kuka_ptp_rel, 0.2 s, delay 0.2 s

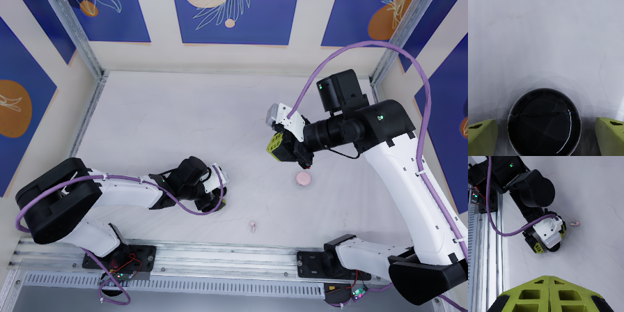R joints 24 70 85 -73 -40 -43, 192 -104 313, 9 76 -64, 99 -16 -5, 0. L joints -47 88 29 9 8 13, 212 38 14, 32 -56 -77, -88 -47 -3, 72. Camera -132 -38 836, 50 3 -86, 4 -100 -1

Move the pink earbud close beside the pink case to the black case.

R: PTP_REL {A1 0.09, A2 0.55, A3 1.84, A4 -1.35, A5 0.05, A6 0.09}
L: PTP_REL {A1 -7.50, A2 2.17, A3 9.25, A4 -12.70, A5 -7.38, A6 -16.33}
